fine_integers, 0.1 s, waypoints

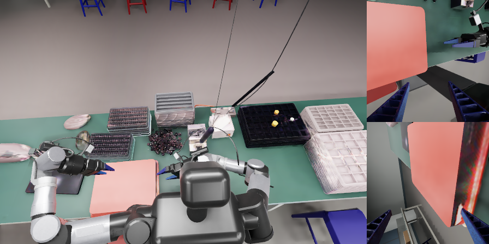R 282 156 174, -5 91 -42, 1 -42 -91, 103. L 260 407 371, 14 -56 -82, 1 -82 57, 61. Camera -107 40 1315, 56 -2 -83, -7 -100 -2
28229,15624,17377,-20011,-388,433,10316,25998,40652,37102,25319,618,1723,6065

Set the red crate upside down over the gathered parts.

done
